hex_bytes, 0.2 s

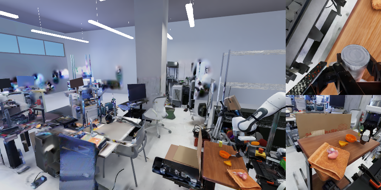R 908 808 1082, 2 94 -34, -100 -1 -6, 43. Camera 888, 0 22 98, 100 0 0

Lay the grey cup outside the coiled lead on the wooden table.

7E19777E47C76928EBF72
